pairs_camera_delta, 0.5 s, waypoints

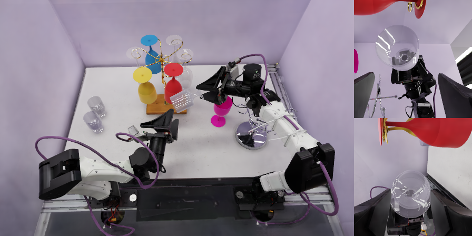R 95 -102 816, -86 -21 46, 31 50 81, 56. L -18 -2 787, 15 -92 37, -20 -40 -90, 90. Camera 954, -2 -53 -84

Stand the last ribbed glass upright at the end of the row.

R: position x=-5 y=-9 z=-14 rotation rx=+2.4 ry=-2.7 rz=+0.4 grip=-40 | L: position x=+7 y=-3 z=-7 rotation rx=+0.1 ry=+1.2 rz=+0.2 grip=+1
